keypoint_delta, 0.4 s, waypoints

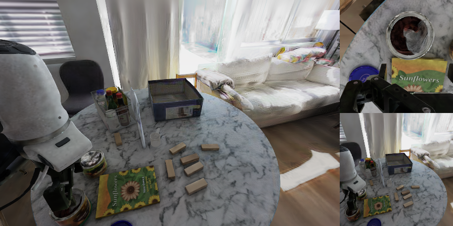R -240 380 203, -7 100 0, -27 -2 96, 88. Camera 504, 0 57 82, 100 -1 0

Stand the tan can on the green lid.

R502499499500498492500502501
